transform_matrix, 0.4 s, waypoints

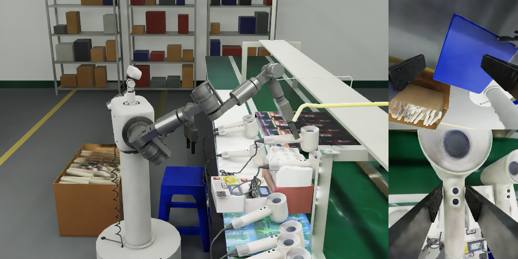R 617 -635 281, 38 -22 -90, -34 -93 9, 37. L 477 431 -194, 2 1 -100, 1 -100 -1, 94. Base. Camera -380 -2151 947, 30 89 -34, 95 -32 0
right matrix: 0.860 -0.344 0.377 0.617 -0.276 -0.935 -0.224 -0.635 0.429 0.089 -0.899 0.281; gripper: 0.037
left matrix: 1.000 0.012 0.015 0.477 0.011 -1.000 0.015 0.431 0.015 -0.015 -1.000 -0.194; gripper: 0.094
base: 0.000 0.000 0.000

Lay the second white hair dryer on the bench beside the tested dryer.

right matrix: 0.853 -0.340 0.395 0.632 -0.268 -0.936 -0.228 -0.603 0.447 0.089 -0.890 0.307; gripper: 0.000
left matrix: 1.000 0.013 0.016 0.477 0.013 -1.000 0.014 0.431 0.016 -0.014 -1.000 -0.194
base: 0.000 0.000 0.002
